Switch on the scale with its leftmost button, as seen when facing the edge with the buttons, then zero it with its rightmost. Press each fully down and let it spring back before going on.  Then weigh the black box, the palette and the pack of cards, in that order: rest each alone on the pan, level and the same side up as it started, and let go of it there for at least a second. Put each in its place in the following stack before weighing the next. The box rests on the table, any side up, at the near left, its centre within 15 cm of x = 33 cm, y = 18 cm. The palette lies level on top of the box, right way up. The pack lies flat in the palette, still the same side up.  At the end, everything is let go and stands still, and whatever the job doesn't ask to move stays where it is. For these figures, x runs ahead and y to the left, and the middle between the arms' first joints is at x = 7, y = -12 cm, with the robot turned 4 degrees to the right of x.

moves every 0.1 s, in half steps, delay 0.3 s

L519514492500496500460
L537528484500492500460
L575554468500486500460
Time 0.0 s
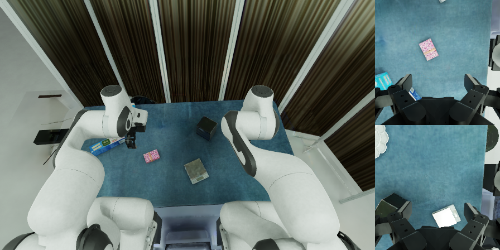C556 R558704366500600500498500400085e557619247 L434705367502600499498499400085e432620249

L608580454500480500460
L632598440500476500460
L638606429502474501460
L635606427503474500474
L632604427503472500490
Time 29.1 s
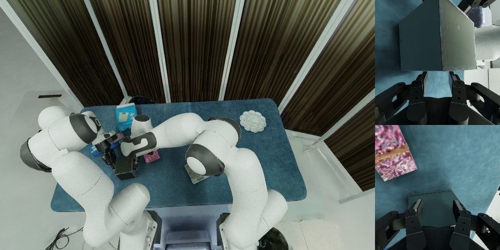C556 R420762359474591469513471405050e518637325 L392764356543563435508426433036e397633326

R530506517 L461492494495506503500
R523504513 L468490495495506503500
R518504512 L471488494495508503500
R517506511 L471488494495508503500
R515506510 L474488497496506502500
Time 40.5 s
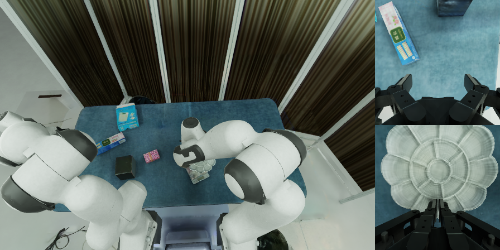C556 R494758364499600497496497400005e545615300 L343729360527596501513497401085e415615297

R507518488
R508514494
R508512494
R508512494
R508510494
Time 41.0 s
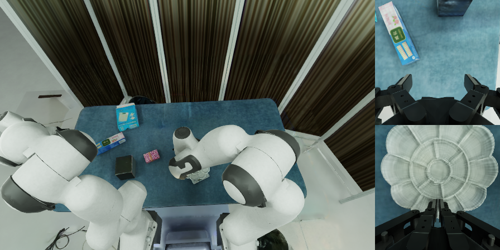C556 R490761359500600499497499400005e543615299 L343729360527596501513497401085e415615297

R507508495
R503504497
hold
hold
hold
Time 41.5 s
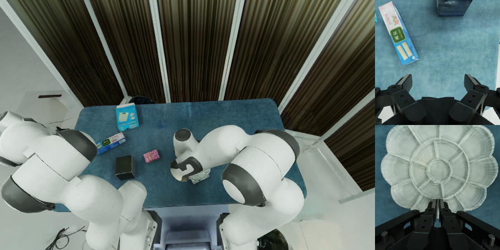C556 R491762358500600500497500400005e543615300 L343729360527596501513497401085e415615297

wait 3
R502512501
R503526503
R503532503
R504536501
R503534500
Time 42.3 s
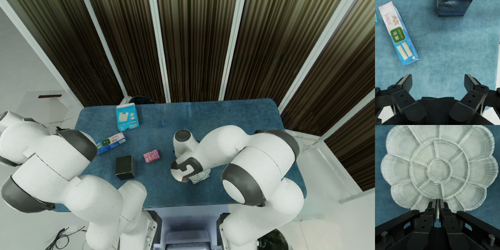C556 R491763358500600501497501400005e542615301 L343729360527596501513497401085e415615297

R501530498
R500520500
R499512502
R499504502
R497500503
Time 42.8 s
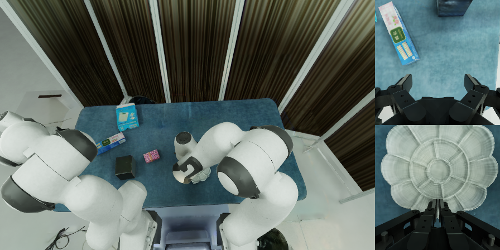C556 R492768358500600500497500400005e540617305 L343729360527596501513497401085e415615297

R497500503
R497500503
R497500503
hold
R497500503500502500528
R497500503500502500528
R499500502499500502527
R499500502497500500515
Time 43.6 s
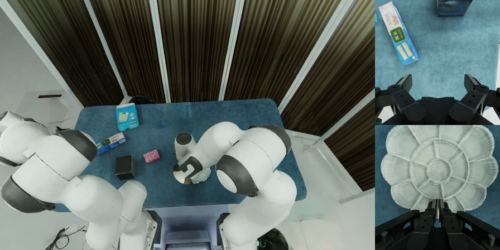C556 R492769358500600500497500400005e540617306 L343728360526596501513497401085e415615297

hold
hold
hold
hold
hold
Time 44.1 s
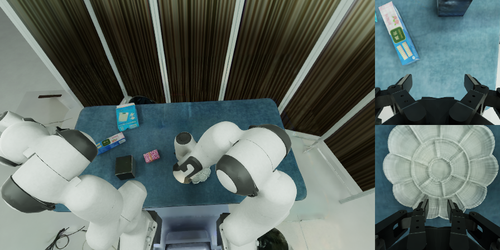C556 R491768359500600501497501400032e540617306 L343728360526596501513497401085e415615297

hold
hold
hold
R501496498
R501492498
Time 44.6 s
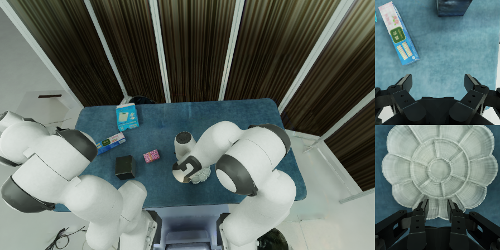C556 R491769359500600499497499400032e540618306 L343728360526596501513497401085e415615297

R500492497
R498492499
R498492499
R501492498
R501492498
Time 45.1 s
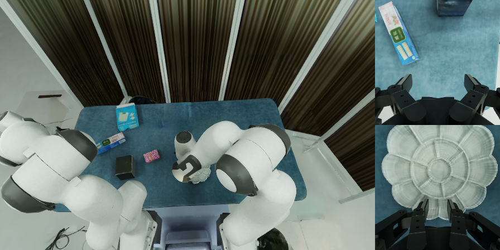C556 R491769359500600499497499400032e540618306 L343728360526596501513497401085e415615297

R501494498
R501494498
R501494498
R501494498
R503494500
R503494500
R503494500
R503496497
R503496497
R503500497
R504500495
R504502495
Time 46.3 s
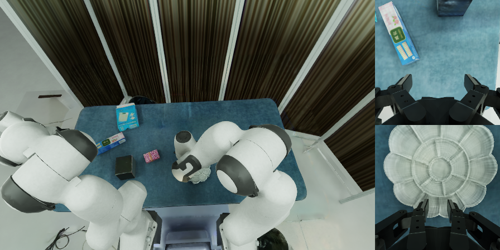C556 R491768359500600499497499400032e540617306 L343728360526596501513497401085e415615297

R504502495
hold
hold
hold
hold
hold
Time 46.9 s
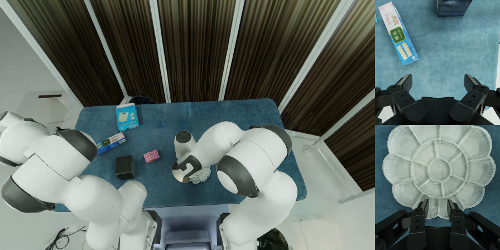C556 R492768358500600499497499400032e540617305 L343728360526596501513497401085e415615297

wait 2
R497506500
R497510497
R496510499
R496508499
R496508499
R494508501
R494508501
R494508501
R494508501
R496508499
R496508499500500500468
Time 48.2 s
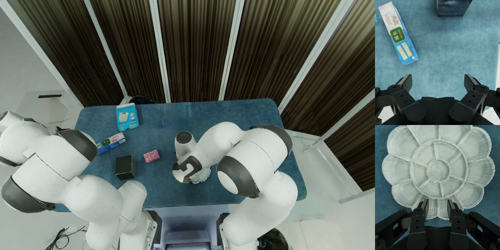C556 R492768358500600499497499400032e540617305 L343728360526596501513497401085e415615297

R497508500500500500468
R497508500501498498470
R497506500501498498485
R499504502
hold
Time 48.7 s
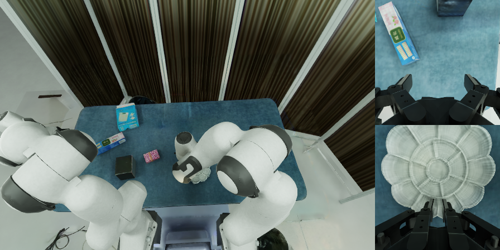C556 R491768358500600500496500400001e540617305 L343728360526596501513497401085e415615297

hold
hold
hold
hold
hold
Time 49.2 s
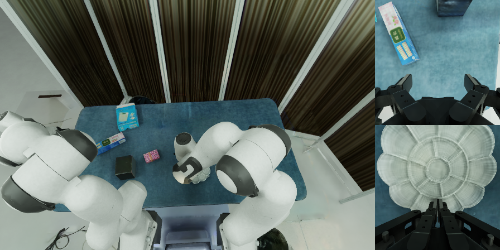C556 R491769358500600500497500400002e540617306 L343728360526596501513497401085e415615297

R493472502
R485444503
R438418501498498499499
R393394495
R347392488499496502499
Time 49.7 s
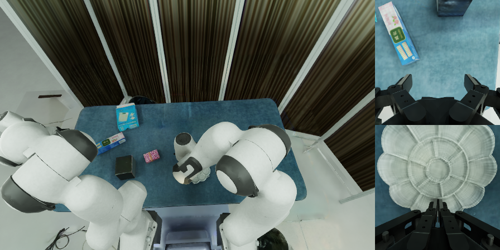C556 R491768358500600500497500400002e540617305 L343728360526596501513497401085e415615297

R323400482
R316418479499496502499
R318436483
R316452489496496499499
R315460496496496499499
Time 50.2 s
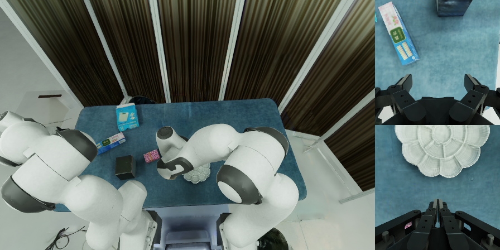C556 R466753358500600502500502400002e537617303 L343728360526596501513497401085e415615297

R311464501496496499499
R308460501496496499499
R307456500496496499499
R305452498496496499499
R308454498496494499499
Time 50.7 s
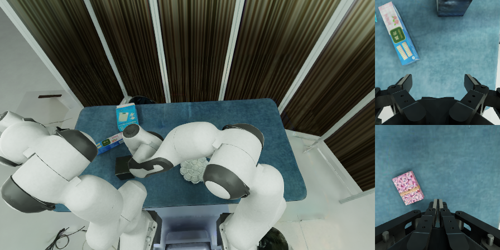C556 R434746356500600502502502400002e525624308 L343728360526596501513497401085e415615297

R311456498496494499499
R342480500
R374502503
R420504507
R456496510
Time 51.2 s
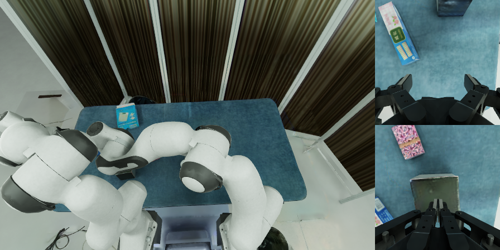C556 R401741354501600501506501400002e509637315 L343728360526596501513497401085e415615297

R480476509
R491460508
R495454503
R496454502
R497460497
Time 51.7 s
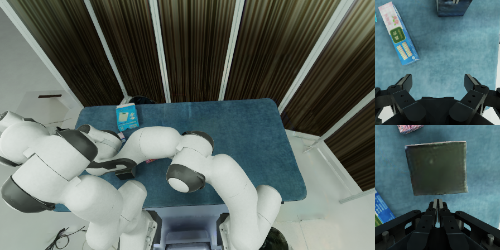C556 R392748355501600500505500400002e500648318 L343728360526596501513497401085e415615297

R501472493
R505484491
R505494491
R505502494
R507506495
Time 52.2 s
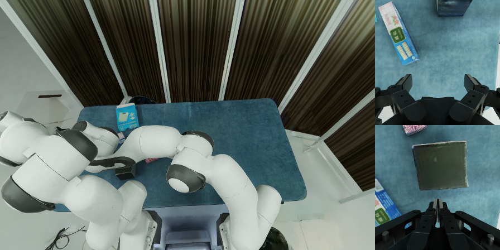C556 R391742356501600501505501400002e500648317 L343728360526596501513497401085e415615297

R507506498
R507506498
R504502498
hold
hold
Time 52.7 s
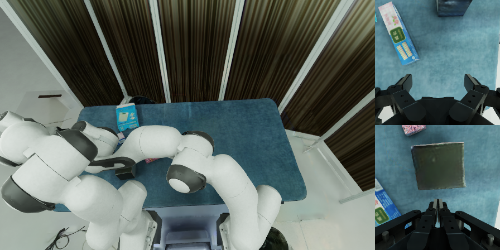C556 R391742355501600501506501400002e500647317 L343728360526596501513497401085e415615297

hold
hold
hold
hold
hold
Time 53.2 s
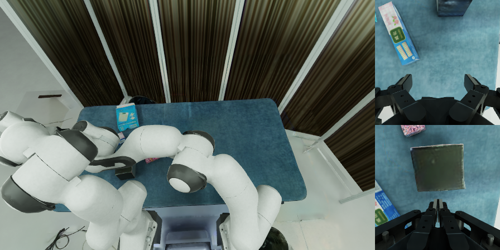C556 R392742355501600500506500400002e501647317 L343728360526596501513497401085e415615297

hold
hold
hold
R524504502500502500531
R549506504500502500531
R599512506500502500529
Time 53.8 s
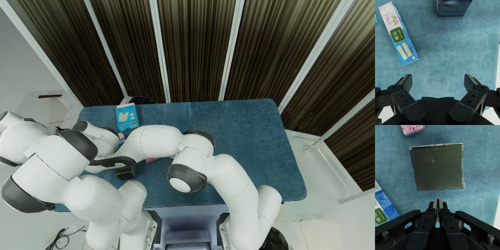C556 R392742355501600500506500400002e502646317 L343728360526596501513497401085e415615297

R641512504500504500517
R675512501501504498505
R695510499
R701508494501504498500
R701508491
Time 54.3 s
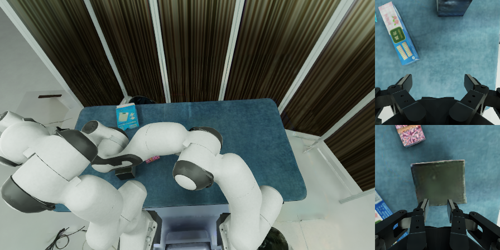C556 R405745357500600499504499400032e509638316 L343728360526596501513497401085e415615297

R697508490503504500500
R692508492
R687508493503504500500
R683508494
R680508497504504501500
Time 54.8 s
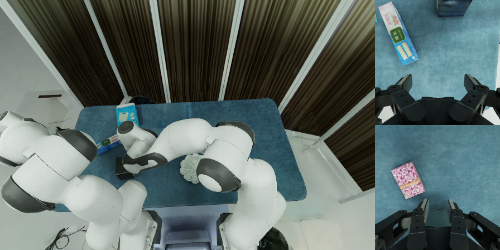C556 R441749358501600499501499400032e527623309 L343728360526596501513497401085e415615297

R679510502
R665516503504504501500
R652524503
R610540502
R573554503
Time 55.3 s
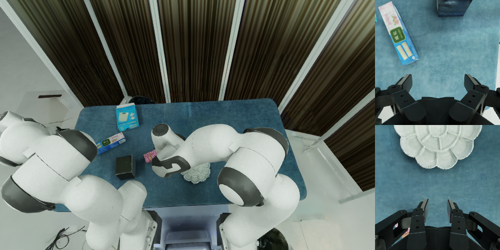C556 R476754358501600499498499400032e540616300 L343728360526596501513497401085e415615297

R530540504
R503526505
R488512511
R483508515
R482506516
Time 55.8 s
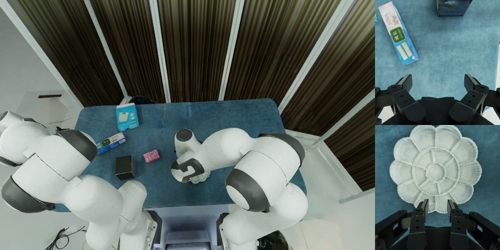C556 R493761356501600500496500400032e544614297 L343728360526596501513497401085e415615297

R483508515
R483508515
R484508513
R488506508
R492504504
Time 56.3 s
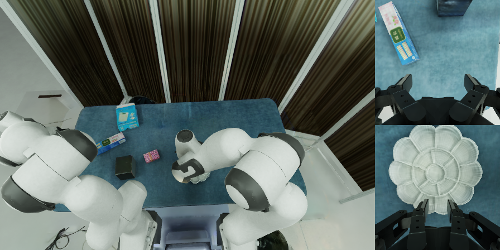C556 R493761357500600501497501400032e544614297 L343728360526596501513497401085e415615297

R496500499
R500496497
R503494497
R503494497
R504494498
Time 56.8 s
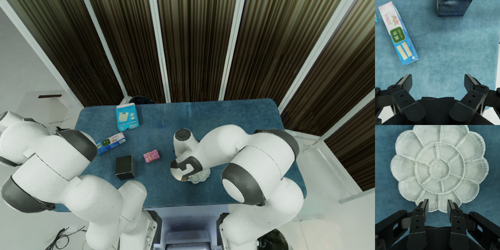C556 R491762358500600500498500400032e543615300 L343728360526596501513497401085e415615297

R504494498
R504494498
R504494498
R503494497
R503494497
R503510497
R503526497
R503534497
R501540496
R498546496
R497548497
R497540497
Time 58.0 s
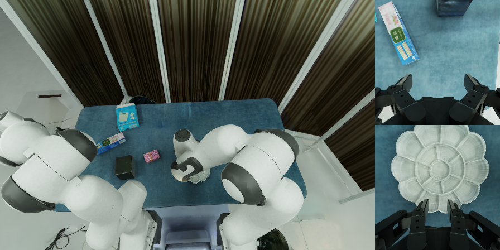C556 R491763358501600501498501400032e542616301 L343728360526596501513497401085e415615297

R494532498
R494524498
R493520499
R493518499
R493518499
